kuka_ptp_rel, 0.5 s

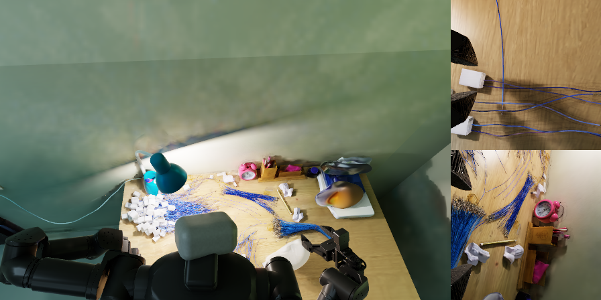R joints 32 -9 -59 -139 -2 44 78, 271 -437 221, 74 34 -58, 40 -92 -2, 92. L joints 15 102 -37 -135 -49 -15 -44, 137 330 44, -9 -3 -100, -19 98 -2, 33. Camera -106 -42 1388, 56 -1 -83, 1 -100 3

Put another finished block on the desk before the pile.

L: PTP_REL {A1 -1.20, A2 1.90, A3 -1.84, A4 -1.31, A5 3.34, A6 3.81, A7 0.60}
L: GRIP(33.9)
